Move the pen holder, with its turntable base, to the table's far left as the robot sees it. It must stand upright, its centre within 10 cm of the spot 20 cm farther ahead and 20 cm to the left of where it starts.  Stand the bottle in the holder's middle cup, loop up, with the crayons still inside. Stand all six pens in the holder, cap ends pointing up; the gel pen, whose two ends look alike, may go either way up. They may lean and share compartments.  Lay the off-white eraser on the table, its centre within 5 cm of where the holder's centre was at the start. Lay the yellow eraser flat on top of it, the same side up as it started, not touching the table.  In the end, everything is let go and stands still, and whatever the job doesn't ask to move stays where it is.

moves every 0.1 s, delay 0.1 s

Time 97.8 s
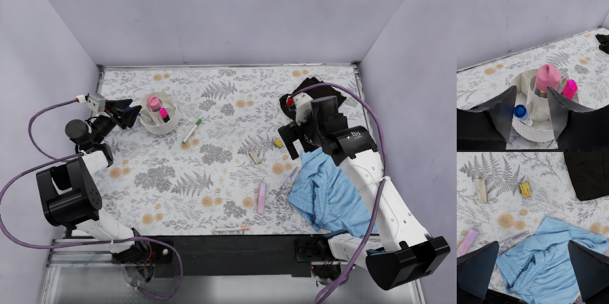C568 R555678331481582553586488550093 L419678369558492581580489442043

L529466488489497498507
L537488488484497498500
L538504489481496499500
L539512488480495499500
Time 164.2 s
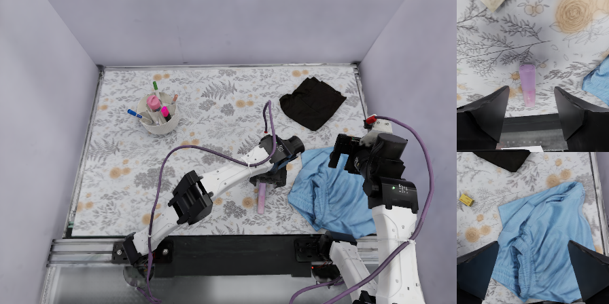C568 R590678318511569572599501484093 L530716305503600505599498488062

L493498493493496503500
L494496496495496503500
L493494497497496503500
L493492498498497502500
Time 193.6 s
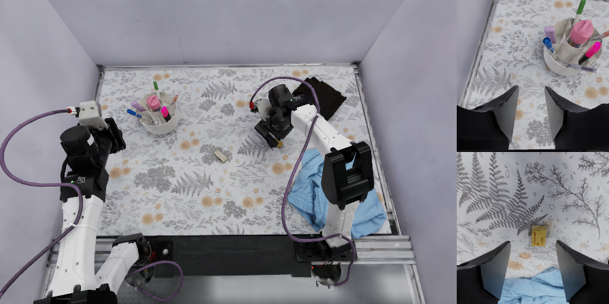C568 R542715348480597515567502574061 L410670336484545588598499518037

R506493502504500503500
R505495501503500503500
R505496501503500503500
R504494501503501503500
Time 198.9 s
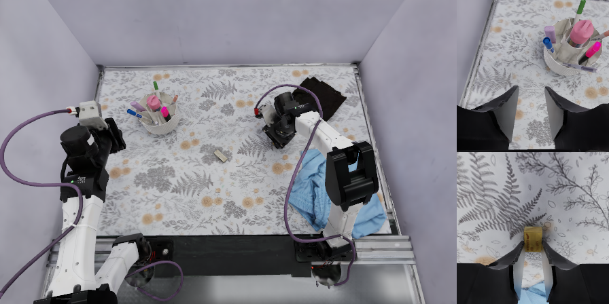C568 R546722346478596516567503574021 L410670336484545588598499518037

R499499500500500500480
R499499501
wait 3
R496489500
R493479500
R480474498501501500490
R466473495
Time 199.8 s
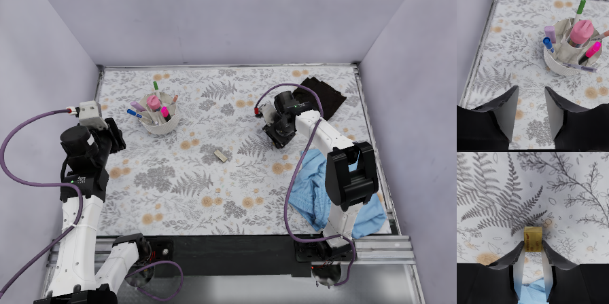C568 R545720346478597515567504574021 L410670336484545588598499518037

R460476492
R457479491502502500490
R459481493502504500490
R459484493502505499490
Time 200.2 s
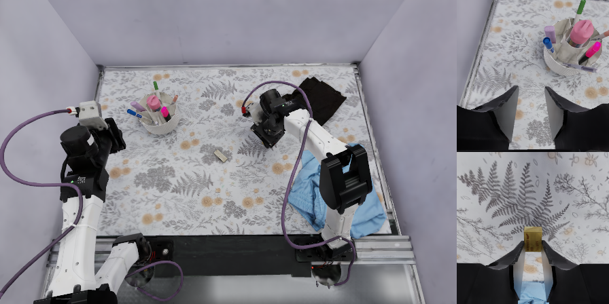C568 R533714343477596514565505576021 L410670336484545588598499518037

R457487493502505499490
R455491492501505499490
R456493491501505498490
R456493492501506498490
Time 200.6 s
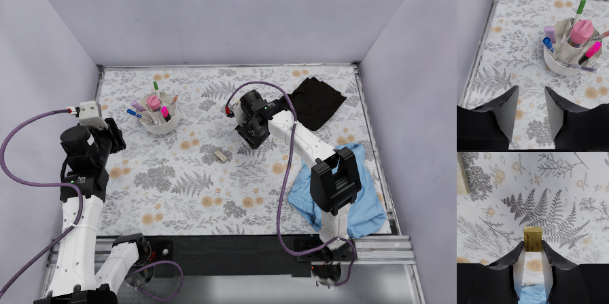C568 R517710340477596514565504576021 L410670336484545588598499518037

R456494492501506499490
R457494492502506499490
R458496492502506499490
R460497492502505498490
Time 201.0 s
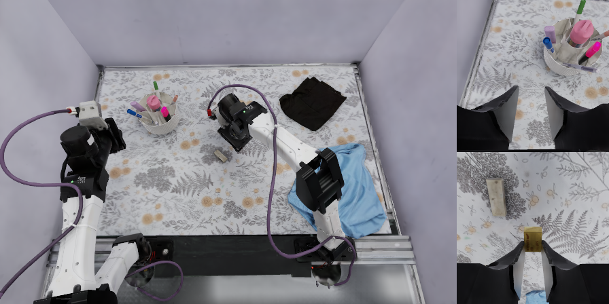C568 R505709337478596515566504575021 L410670336484545588598499518037

R464498494502505499490
R473498496502505499490
R483503497502505499490
R488506500502504499490
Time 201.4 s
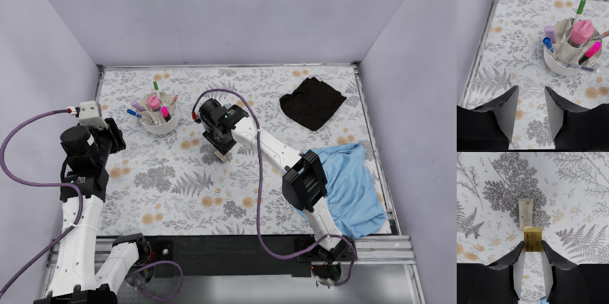C568 R494710335479597515567504574021 L410670336484545588598499518037

R490508501502503499490
R490509502503503499490
R490507502503502500490
R491505503504502501490
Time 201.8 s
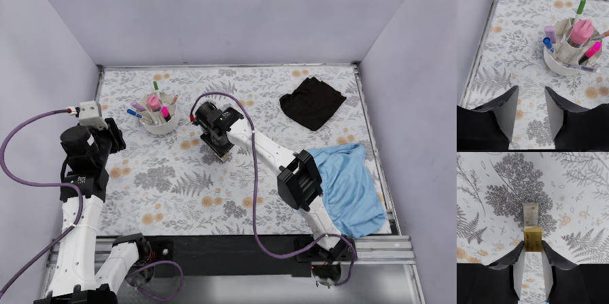C568 R492714333481597513569504572021 L410670336484545588598499518037

R492505505505502501490
R493507505505502501490
R494509504504501501490
R496509503503501500490
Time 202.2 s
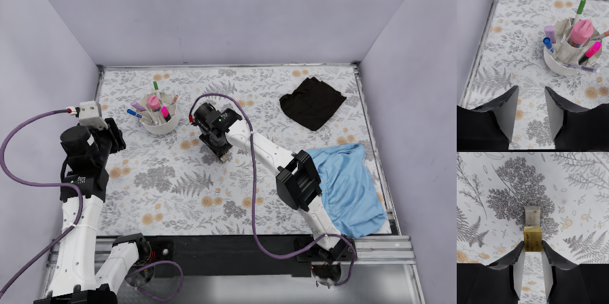C568 R491714334480597514569503572021 L410670336484545588598499518037

R496506503503501500490
R496505503503501501490
R496504503503501501490
R496504503503501501490
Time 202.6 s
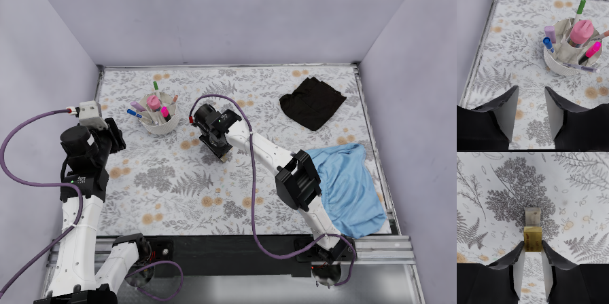C568 R491715334480597514569503572021 L410670336484545588598499518037

R496503503503501500490
R497502502503501500490
R497501502
hold
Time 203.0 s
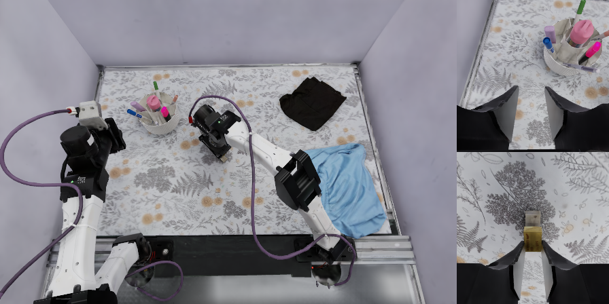C568 R490716334480597516569502572021 L410670336484545588598499518037

hold
hold
hold
hold
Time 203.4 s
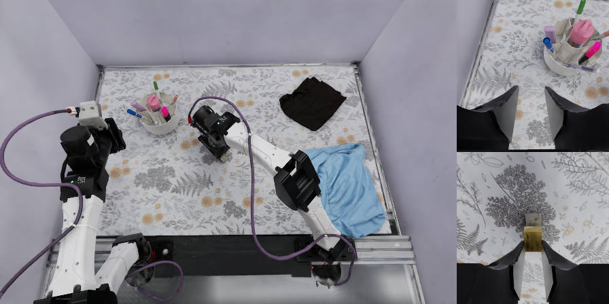C568 R490716334480596517570501572021 L410670336484545588598499518037

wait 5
R500502500
R499504501500498500490
R499505501
R498508502500497500490
R497510503500496500490
R498510503500496500490
R498510502500496500490
R498507501500496500490
R499505501500497500490
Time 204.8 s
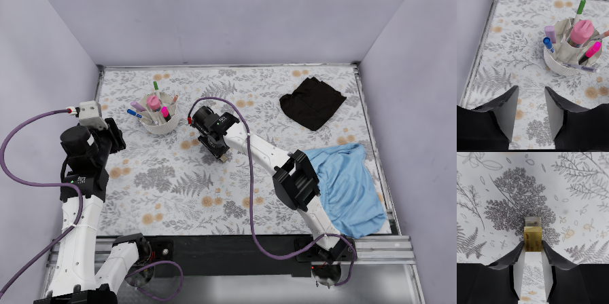C568 R489718335480596518569501572021 L410670336484545588598499518037

R499505501500497500490
R499505500500497500490
R499505500499497500490
R500505500
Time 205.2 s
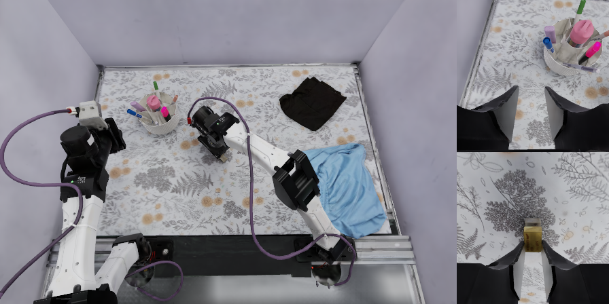C568 R489718335480596518568501573021 L410670336484545588598499518037

R500503499
hold
hold
hold
